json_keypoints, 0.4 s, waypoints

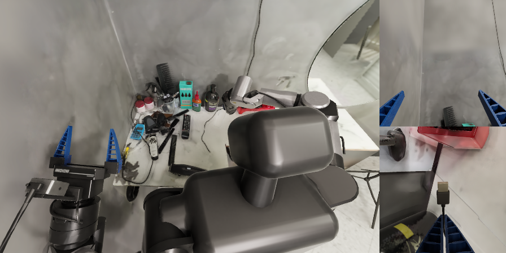R 580 -159 54, 54 -6 -84, -84 -14 -53, 2. L 188 363 423, 80 -21 56, -26 -97 0, 101. Camera -78 165 722, 63 -10 -77, -17 -99 0
{"right": {"points": [515.8, -151.8, 155.3, 589.6, -157.1, 60.2, 571.3, -160.2, 48.7]}, "left": {"points": [91.9, 388.0, 355.5, 172.2, 304.4, 423.3, 203.3, 421.3, 422.8]}}

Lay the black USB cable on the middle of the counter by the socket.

{"right": {"points": [519.8, -153.1, 128.4, 590.6, -160.9, 31.3, 573.6, -163.9, 21.2]}, "left": {"points": [89.5, 388.5, 358.0, 169.5, 305.0, 426.6, 200.5, 422.0, 426.1]}}
